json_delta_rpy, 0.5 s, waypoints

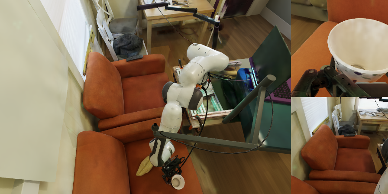R 244 618 90, -39 78 -48, 90 44 -2, 75. Camera 470 644 1278, -7 -54 -84, -99 14 0

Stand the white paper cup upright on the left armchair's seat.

{"arm": {"position": {"x": 2.4, "y": 3.4, "z": -3.9}, "rotation": {"roll": -0.2, "pitch": -1.1, "yaw": -0.8}, "grip": 0.84}}
